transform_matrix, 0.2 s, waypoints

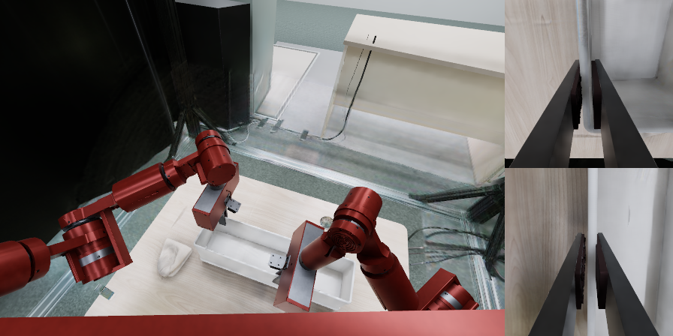R 292 -65 110, 10 24 -97, 93 -36 1, 6. L 456 80 108, 0 0 -100, -93 36 0, 6. Base. Camera 111 3 727, 66 -1 -75, -1 -100 0
right matrix: 0.347 0.933 0.097 0.292 0.903 -0.360 0.236 -0.065 0.255 0.006 -0.967 0.110; gripper: 0.006
left matrix: -0.363 -0.932 0.000 0.456 -0.932 0.363 -0.002 0.080 0.002 -0.001 -1.000 0.108; gripper: 0.006
base: 0.000 0.000 0.000

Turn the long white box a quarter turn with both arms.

right matrix: 0.346 0.933 0.102 0.293 0.902 -0.361 0.238 -0.063 0.259 0.009 -0.966 0.097; gripper: 0.000
left matrix: -0.365 -0.931 0.003 0.456 -0.931 0.365 -0.002 0.082 0.001 -0.004 -1.000 0.097; gripper: 0.000
base: 0.000 0.000 0.001
